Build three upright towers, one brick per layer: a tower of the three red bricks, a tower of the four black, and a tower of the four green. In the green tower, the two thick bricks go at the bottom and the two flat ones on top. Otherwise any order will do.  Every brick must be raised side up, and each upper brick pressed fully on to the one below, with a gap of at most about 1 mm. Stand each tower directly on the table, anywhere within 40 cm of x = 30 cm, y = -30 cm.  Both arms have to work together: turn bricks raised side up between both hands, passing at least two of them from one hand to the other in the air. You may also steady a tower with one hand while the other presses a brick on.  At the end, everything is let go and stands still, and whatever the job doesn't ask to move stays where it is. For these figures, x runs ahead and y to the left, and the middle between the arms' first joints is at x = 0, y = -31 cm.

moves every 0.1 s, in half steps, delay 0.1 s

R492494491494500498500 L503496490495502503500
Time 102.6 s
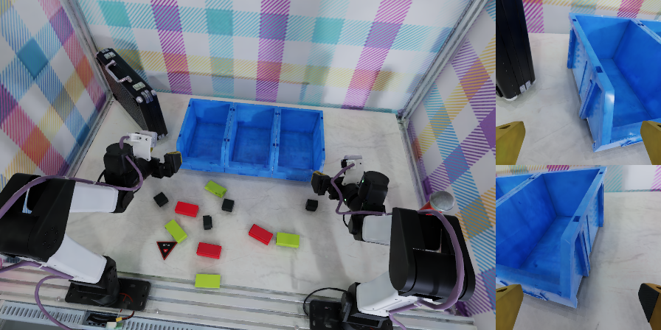C555 R564684375473538589596516523094 L441682392535539585594484468094

R485488482489498496500 L506490481492502506500
R470476461478498491500 L513480460484504512500
R456462448471496485500 L518466445477506518500
R461468452471498485500 L521470446479508519500
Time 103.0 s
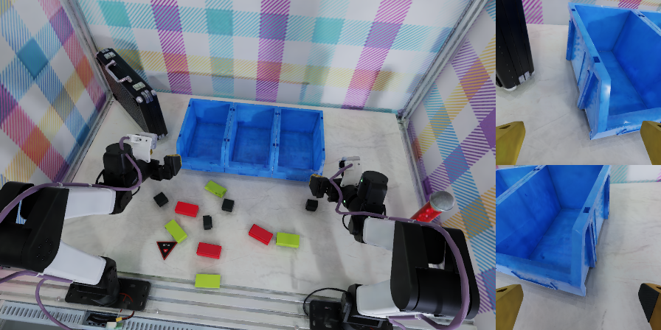C555 R561683371471544585596516524094 L441681388535544582594484469094

R465480447466502483476 L519480441472506523476
R468498437456504480476 L515494433467506525476
R468500435458504480487 L513498433467504525487
R469488433461504479500 L512490428467504525500
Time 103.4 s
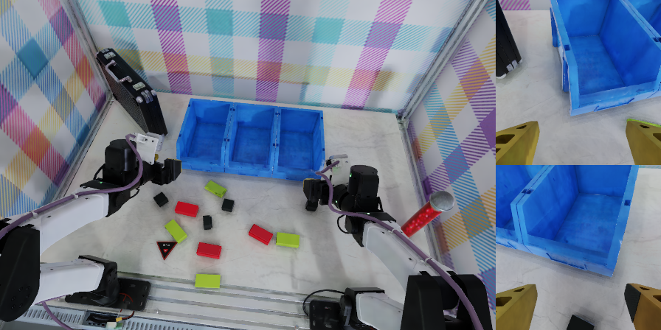C555 R552678364471557577595513527071 L446677379535556575593488465071

R471486428459506478500 L512490424466504527500
R473486433460508481500 L508488429469504526500
R474482429460510481500 L507486425467502523500
R478482426461512479500 L504486422467500525500
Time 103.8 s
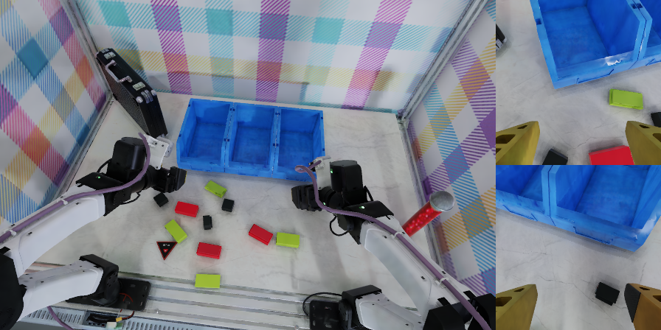C555 R543675354473572564595510529071 L450675369532570564592493462070

R479482428464510480500 L505486426470500522500
R479480428462510480500 L503484423469500524500
R481486427461512477500 L500484422469498524500
R480488431463510478500 L501482425470498522500
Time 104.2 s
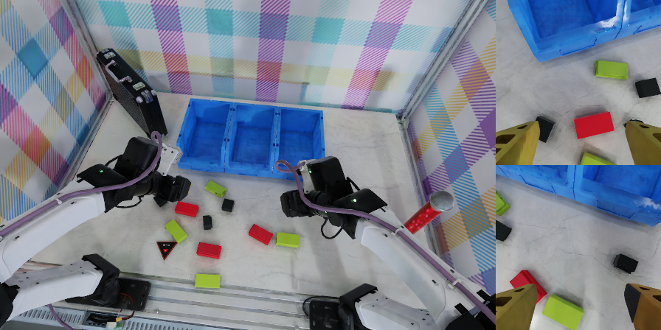C555 R536672345478584550595508530071 L454674358526582551591497458070

R488488438467512479500 L497486432472498523500
R500490448473512481500 L492494439472496523500
R503488457478512483500 L492496447474496521500
R505488464484510484500 L491496455480496517500
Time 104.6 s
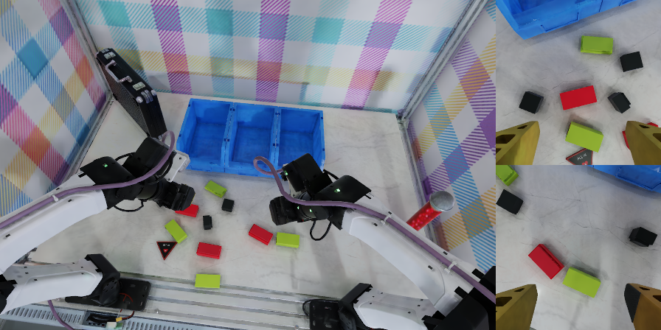C555 R530670336484592536596506529071 L457671349521589540590499456070

R507488471488508486500 L489494463485496514500
R507488477491508489500 L489492469488496513500
R511488487495508490500 L491490474490496512500
R511488491497506491500 L495490477490498512500
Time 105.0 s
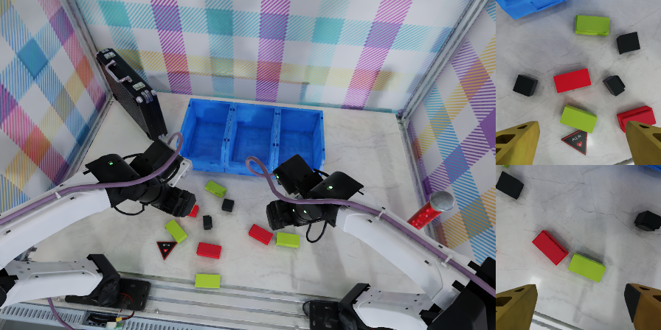C555 R528670332487595529596505528071 L457671344517593533590500456070

R512488495499506491500 L495490477490498512500
R511488497501504492500 L494490479490498512500
R511488499502504492500 L492490485493498508500
R511488499502504492500 L489490488496498507500
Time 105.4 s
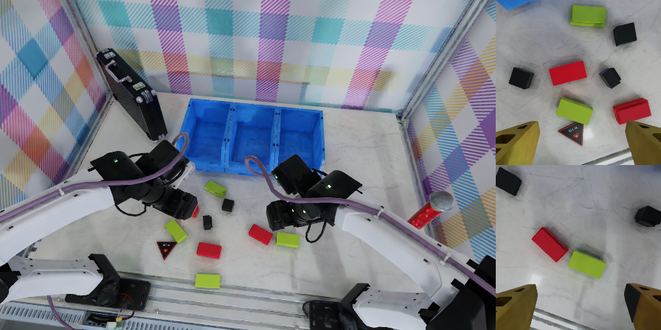C555 R528670332488595528596504527071 L458671341514595529590500455070

R510490501502504494500 L488492492498498506500
R508494501 L490490493498498506500
R506498500 L492490493
L492490493
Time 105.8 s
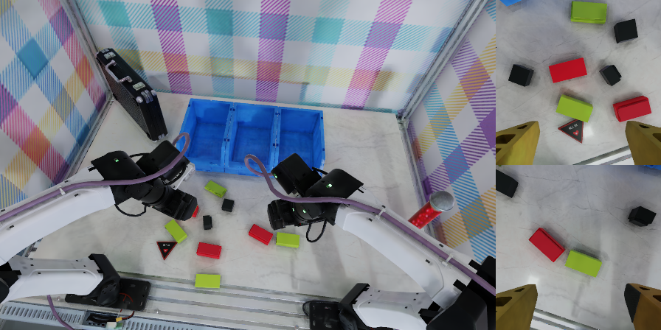C555 R529669332491595529597502525071 L458671341513595528590501456070

L493492496
L494496498
L496498499
hold
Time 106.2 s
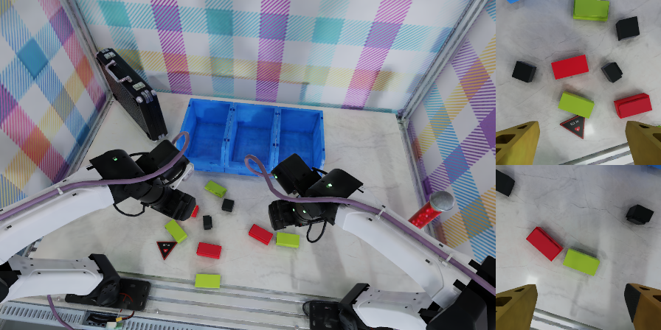C555 R530669332492595529597501525071 L457670340511595528590502456070

hold
hold
hold
R507496490500502500500 L508500501500506500500
R517494480 L515500500499512502500
